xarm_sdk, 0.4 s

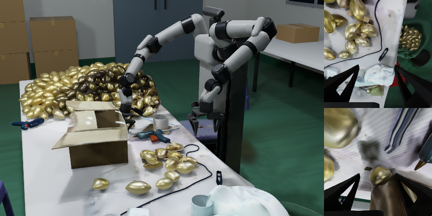R 485 -40 47, 25 0 -97, -31 95 -8, 89. L 247 458 195, 0 2 -100, -100 -1 0, 89. Camera 910 1764 828, -32 -88 -34, -94 34 0
right.set_servo_cartesian([485.3, -39.9, 46.5, -175.5, 13.5, -160.9])
right.set_gripper_position(840)
left.set_servo_cartesian([246.8, 457.6, 195.1, -179.8, 1.2, -89.6])
left.set_gripper_position(841)

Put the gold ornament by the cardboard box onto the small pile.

right.set_servo_cartesian([502.6, -30.5, 20.6, -176.1, 13.7, -160.9])
right.set_gripper_position(784)
left.set_servo_cartesian([246.8, 457.7, 194.9, -179.8, 1.2, -89.6])
